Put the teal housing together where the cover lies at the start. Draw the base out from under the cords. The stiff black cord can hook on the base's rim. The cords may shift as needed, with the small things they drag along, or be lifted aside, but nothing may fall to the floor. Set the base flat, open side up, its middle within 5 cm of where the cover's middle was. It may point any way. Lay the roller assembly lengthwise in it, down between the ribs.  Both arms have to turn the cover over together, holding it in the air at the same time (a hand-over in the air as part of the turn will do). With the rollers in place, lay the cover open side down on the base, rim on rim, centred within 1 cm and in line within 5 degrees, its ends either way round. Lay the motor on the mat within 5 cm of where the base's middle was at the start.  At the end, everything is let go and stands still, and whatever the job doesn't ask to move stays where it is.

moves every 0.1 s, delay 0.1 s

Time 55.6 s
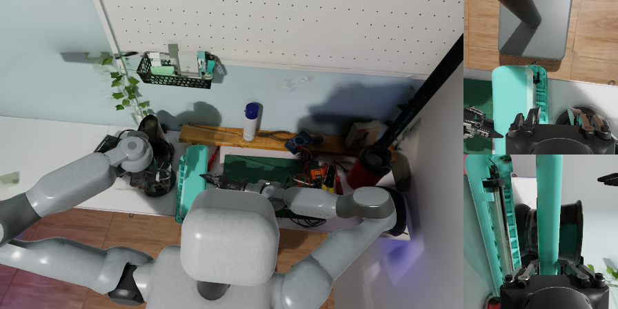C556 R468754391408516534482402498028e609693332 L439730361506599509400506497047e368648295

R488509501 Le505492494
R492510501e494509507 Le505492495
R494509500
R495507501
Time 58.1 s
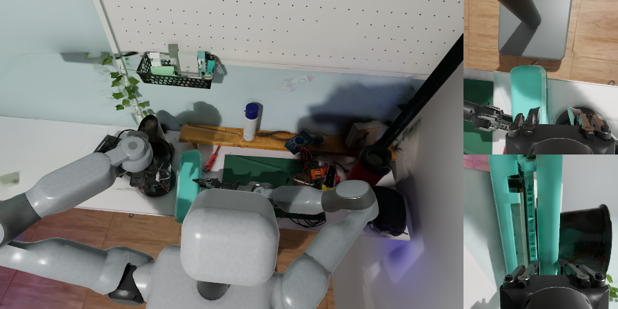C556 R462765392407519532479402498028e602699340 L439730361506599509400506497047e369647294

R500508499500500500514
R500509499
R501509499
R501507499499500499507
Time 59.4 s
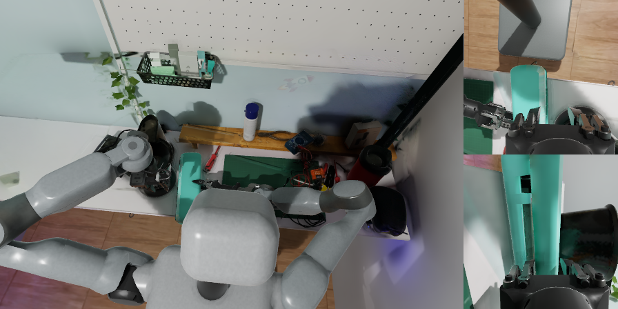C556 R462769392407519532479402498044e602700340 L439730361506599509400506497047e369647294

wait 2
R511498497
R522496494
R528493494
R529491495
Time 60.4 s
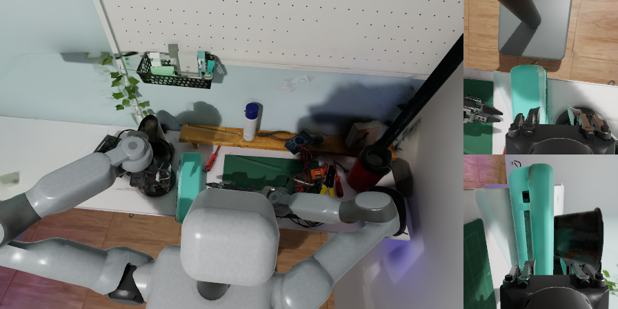C556 R478764385408522532477403500044e614694326 L439730361506599509400506497047e369647294

R529490497490507493500
R528494497489508492500
R526494496488508492507
R526495496488509492507e516495466
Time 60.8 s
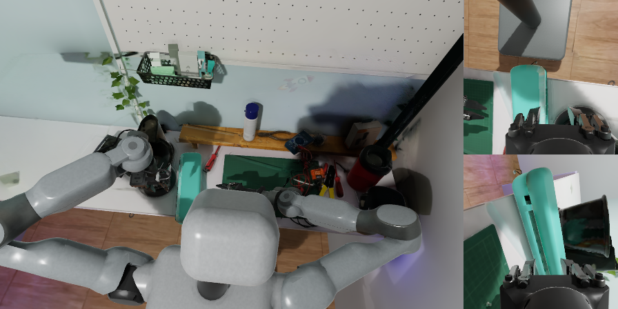C556 R490764383414537535468407519044e622689313 L439730361506599509400506497047e369647294

R526494497488509491507e514497468
R525494497488509491500
R524492498489508492500
R524494497488508492500
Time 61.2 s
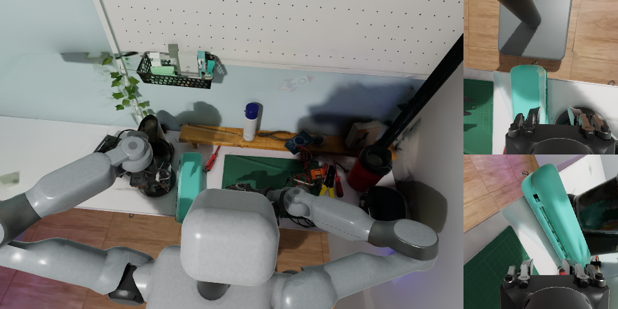C556 R500765379425556536460419542052e626687301 L439730361506599509400506497047e369647294

R525495498488508491505
R524494498488508491505
R524494498489508491506
R524495498488508491500
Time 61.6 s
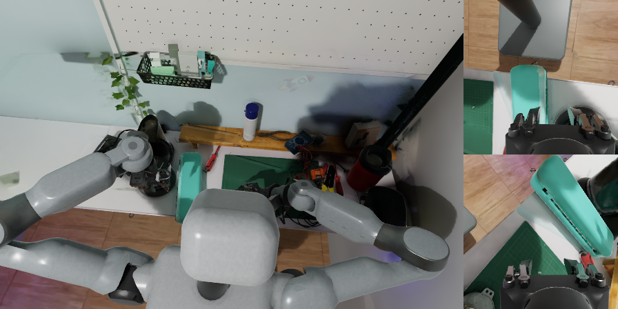C556 R511765376437572531456435562056e627684296 L439730361506599509400506497047e369647294

R525496498488508491500
R525496499488508491500e497491502
R524497498488508491505
R524497498488508491500
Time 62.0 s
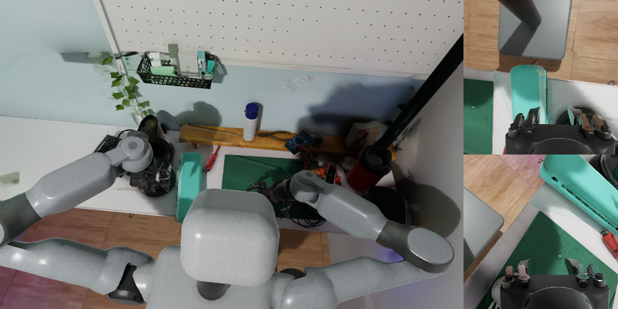C556 R522765373450584521458455579059e626680296 L439730362506599509400506497047e369647294

R524497498488508490505
R524497498488508490500
R522498498489507491500
R519499499490506493500
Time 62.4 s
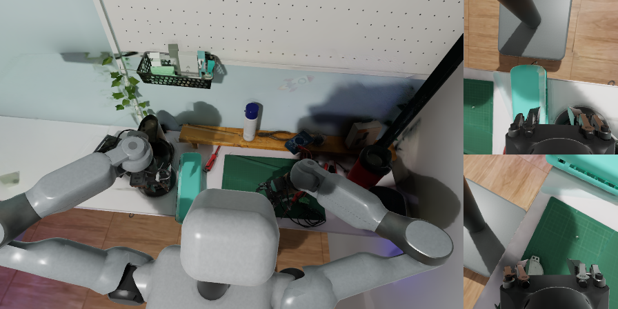C556 R532765370463593509463477590064e623675300 L439730362506599509400506497047e369647294

R515499499492505494500
R509499501496502497500
R507499500497502497505
R508500499496503497505
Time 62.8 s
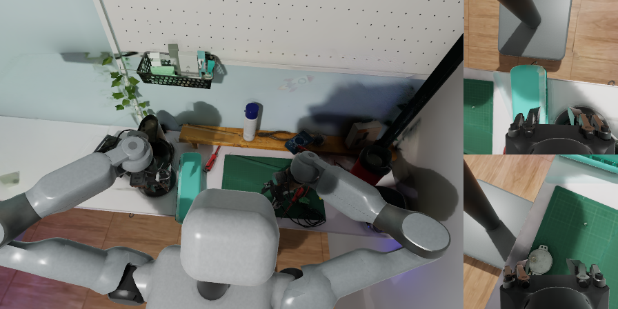C556 R537765369470595502467488594064e621671303 L439730362506599509400506497047e369647294

R507499499496502497500
R506500500496502497500
R505500500497502498500
R505500500497502498500
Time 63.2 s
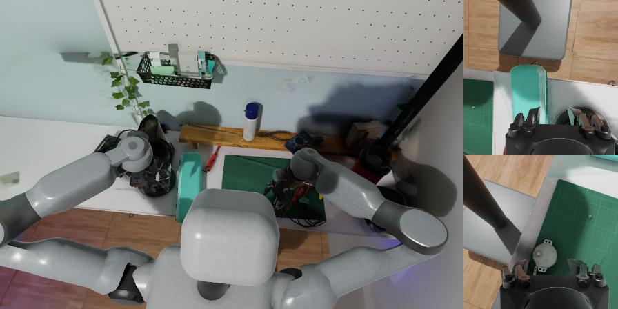C556 R540766369473596497470495595068e620670304 L439730362506599509400506497047e369647294

R506500499497502498500
R505500500497502498500
R503500500
hold
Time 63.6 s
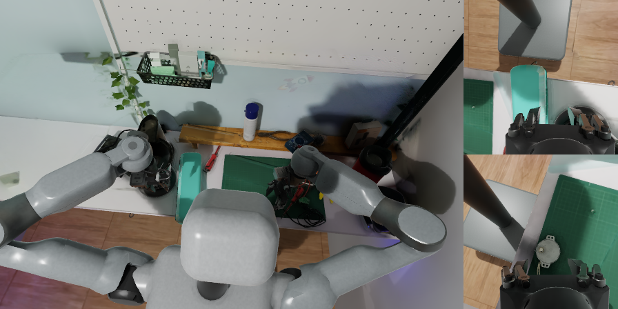C556 R542766368475597494472499596068e619669306 L439730362506599509400506497047e369647294

hold
hold
R496510499
R492520498
R491524496
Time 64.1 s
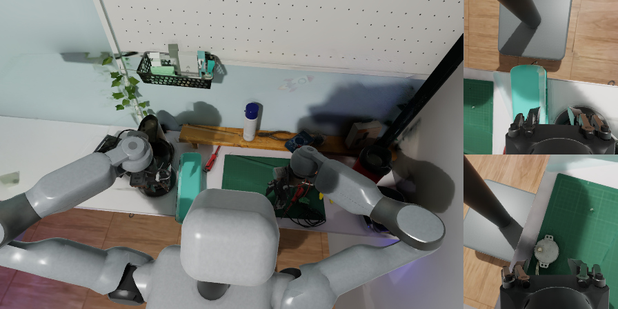C556 R541768369475597494473499596068e619669307 L439730362506599509400506497047e369647294

R493521496
R494517497
R497510497
R497508498
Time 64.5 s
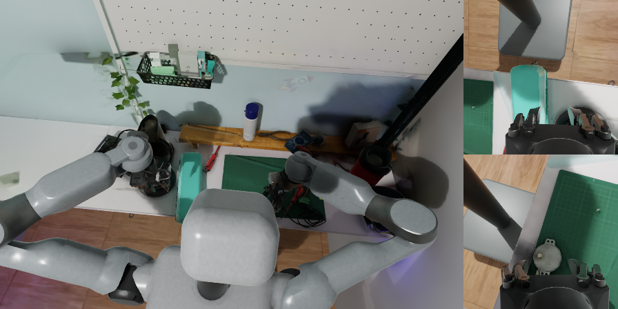C556 R539775368475597494473499596068e618670310 L439730362506599509400506497047e369647294

R497508499
R497508499
R498507499
R498506499
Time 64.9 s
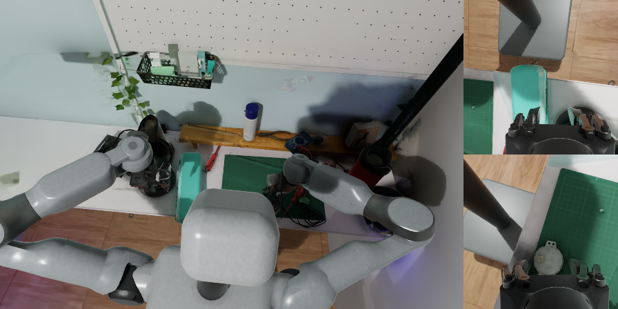C556 R538778367475597494473500596068e617671312 L439730362506599509400506497047e369647294

R498506499
R498506499e496496503
R498505499e496495503
R499502499500499500460
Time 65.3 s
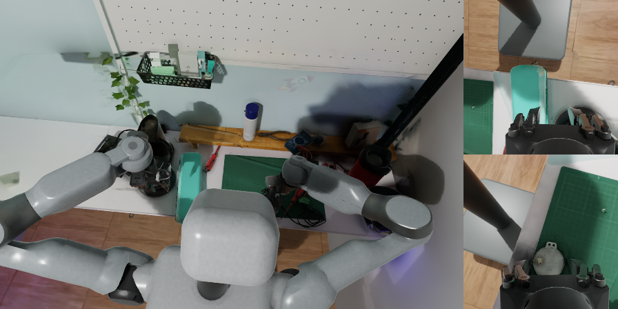C556 R537780367475597493473500596068e616671313 L439730362506599509400506497047e369647294

R499500500501499500460
R500500501501500500460
R500500501500500500460
R500500501500500500460
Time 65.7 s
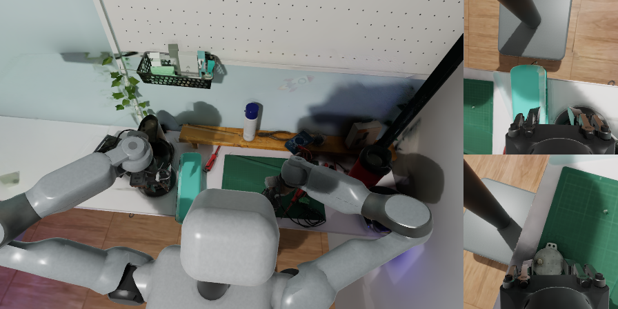C556 R537781367476597494472499596049e616670313 L439730362506599509400506497047e369647294

R500500501500500500460
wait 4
R500484501
R500468502
R499467519
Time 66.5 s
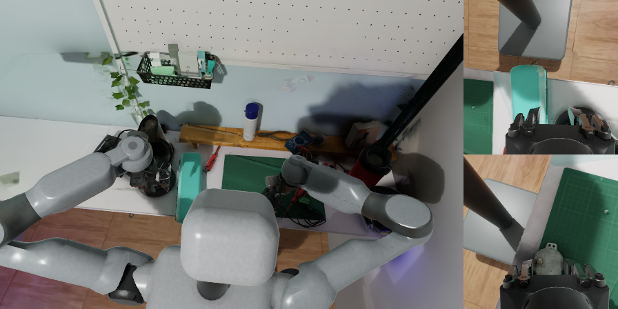C556 R537778366476597492472501596049e616669313 L439730362506599509400506497047e369647294

R500476533
R501488525
R501495524
R501498529
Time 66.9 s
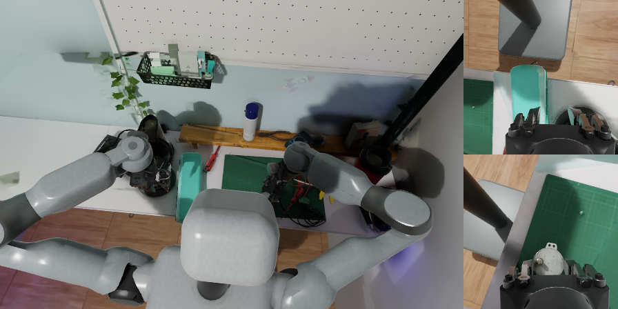C556 R538770376476597494472499596049e613666315 L439730362506599509400506497047e369647294

R501499538
R501499538
R501500538
R501499538
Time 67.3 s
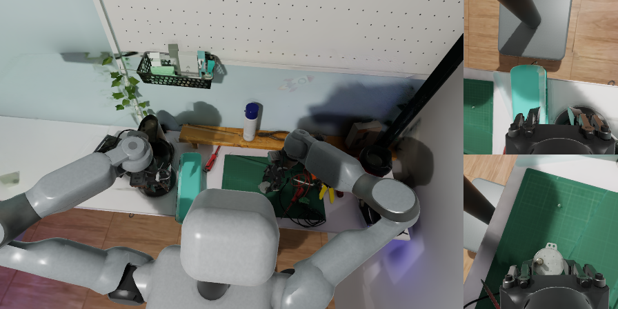C556 R539769389475597493472499596049e607665323 L439730362506599509400506497047e369647294

R500500538
R500500538
R500500537
R500504534
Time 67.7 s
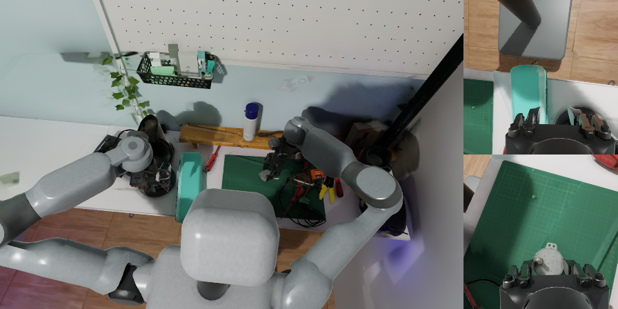C556 R540769404476597493472500596049e601667332 L439730362506599509400506497047e369647294

R500507529
R500507517
R499510509
R498512505e492500506
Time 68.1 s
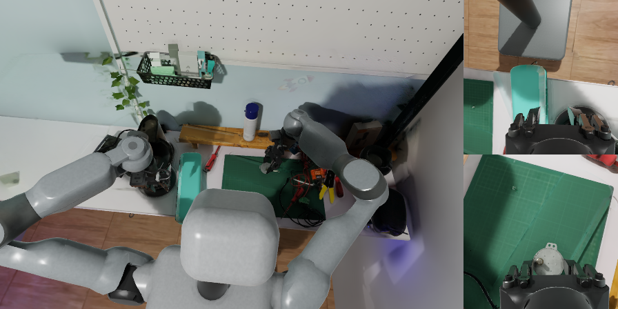C556 R541772413476597494472499596049e595669338 L439730362506599509400506497047e369647294

R499513504e492500505
R501511502
R500508501
R500507500
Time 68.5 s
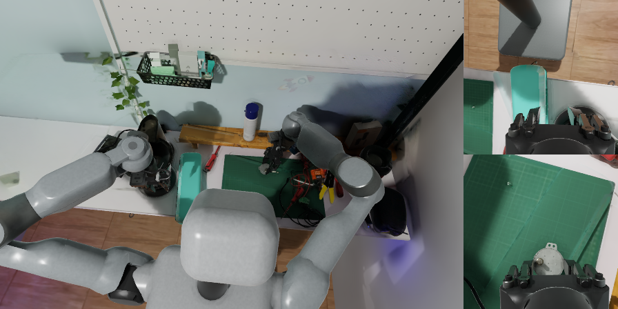C556 R541777415476597494472499596049e593670340 L439730362506599509400506497047e369647294

R500506500
R501506500
R501505500
R501505500
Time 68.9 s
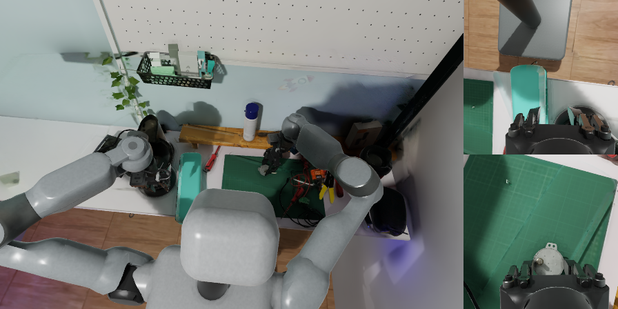C556 R541779415475597493472499596049e593671341 L439730362506599509400506497047e369647294

R501504501
R501502501500500499519e496496501
R501501501501500499519e497495500
R500500500501500500517
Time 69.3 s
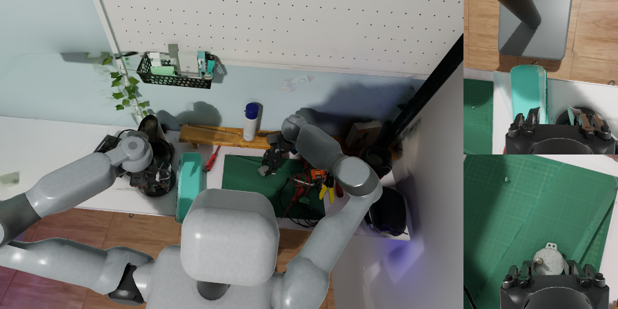C556 R541781415476597494472499596055e592671341 L439730362506599509400506497047e369647294

R500499499500500500506
hold
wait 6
R504484501
R508467502
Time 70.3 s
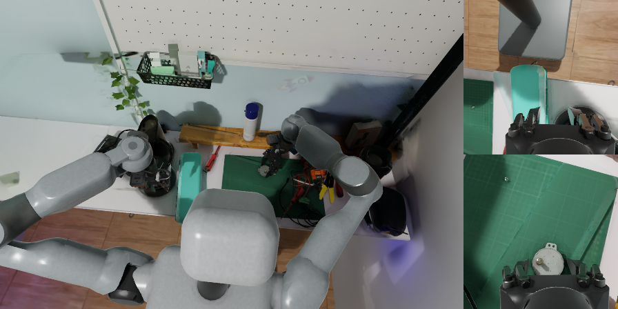C556 R541780414476597493472500596066e592670341 L439730362506599509400506497047e369647294

R503459500
R495460495
R486463486
R481464483
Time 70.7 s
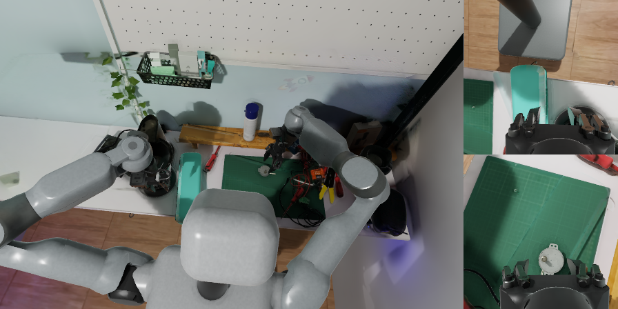C556 R541766412476597493473500596066e593664337 L439730362506599509400506497047e369647294

R487478489
R495491497e497491496
Re497496499
hold
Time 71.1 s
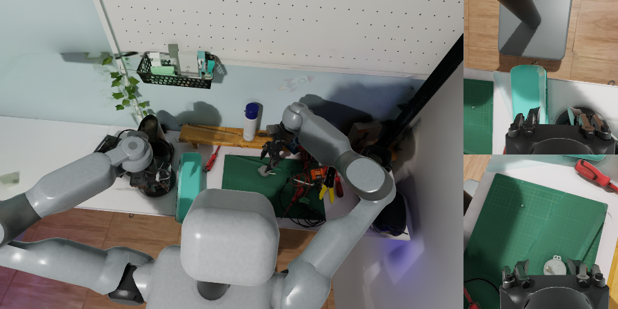C556 R537759409476597494473499596066e594659334 L439730362506599509400506497047e369647294

hold
hold
hold
hold
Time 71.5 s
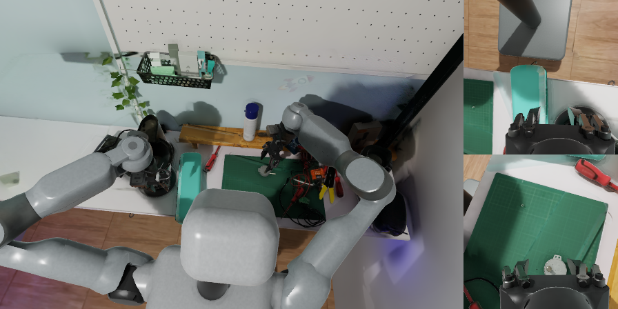C556 R537759409476597494473499596066e593659334 L439730362506599509400506497047e369647294

hold
hold
hold
hold
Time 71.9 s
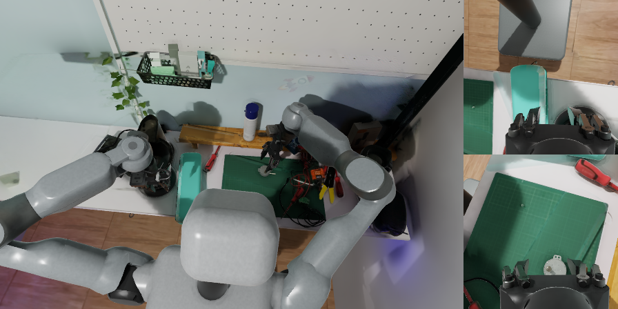C556 R537759409476597494473499596066e593659334 L439730362506599509400506497047e369647294

hold
hold
hold
hold
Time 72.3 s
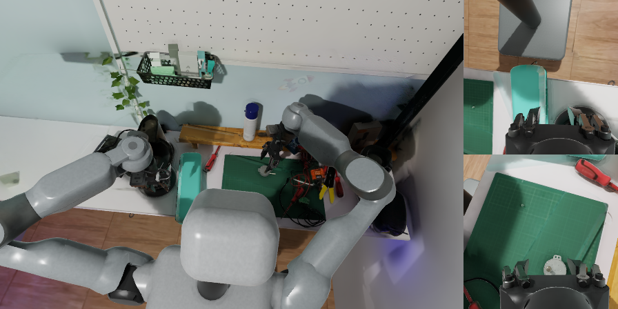C556 R537759409476597494473499596066e593659334 L439730362506599509400506497047e369647294

done
